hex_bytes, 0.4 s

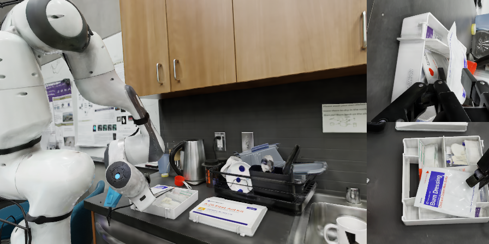R -170 315 857, 5 49 87, 16 -86 48, 29. Camera 382, 0 3 100, 100 6 0

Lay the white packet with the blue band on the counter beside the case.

7FF7FA800800800800AD0
